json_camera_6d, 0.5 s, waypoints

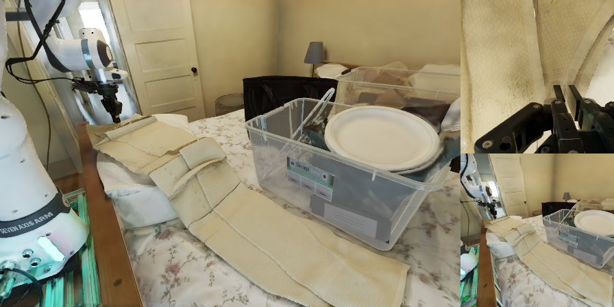R -495 -147 981, 4 87 49, -80 -27 54, 12. Camera 560, -4 -86 -52
{"arm": {"position": [-0.495, -0.147, 0.981], "rotation": [-0.605, 0.407, -0.684, -0.796, -0.268, 0.543], "gripper": 0.012}}

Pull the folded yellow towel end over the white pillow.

{"arm": {"position": [-0.507, -0.153, 1.015], "rotation": [-0.612, 0.426, -0.666, -0.790, -0.290, 0.540], "gripper": 0.000}}
